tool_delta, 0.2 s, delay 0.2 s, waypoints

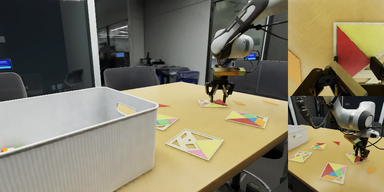R 380 258 846, 0 100 -1, -100 0 9, 59. Camera 273, 0 26 97, 100 2 0

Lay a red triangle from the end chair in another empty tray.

R500499499500500501465
